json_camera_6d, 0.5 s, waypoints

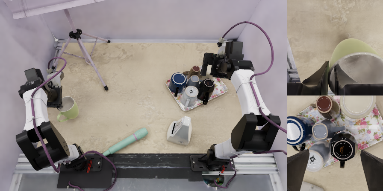R 321 -107 939, -7 -18 98, 99 10 9, 86. L -396 45 934, 1 11 99, 100 2 -1, 6. Camera 966, 0 -47 -88
{"right": {"position": [0.321, -0.107, 0.939], "rotation": [0.115, -0.979, -0.171, 0.991, 0.101, 0.089], "gripper": 0.086}, "left": {"position": [-0.396, 0.045, 0.934], "rotation": [0.025, -0.994, 0.108, 1.000, 0.024, -0.014], "gripper": 0.006}}

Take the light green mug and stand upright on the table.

{"right": {"position": [0.332, -0.087, 0.957], "rotation": [0.043, -0.994, -0.104, 0.999, 0.044, -0.013], "gripper": 0.086}, "left": {"position": [-0.405, 0.056, 0.939], "rotation": [0.026, -0.996, 0.088, 0.999, 0.028, 0.026], "gripper": 0.000}}
